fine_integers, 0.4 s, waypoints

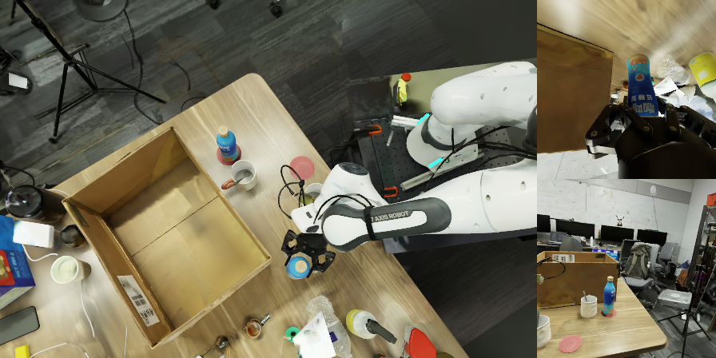R 483 331 179, 41 56 -72, -81 59 0, 60. Camera 570 360 1233, -4 -27 -96, -99 14 0
48335,33076,17929,-10947,21580,4488,5991

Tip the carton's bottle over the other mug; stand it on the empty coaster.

48311,33063,18142,-10920,21537,4543,2056
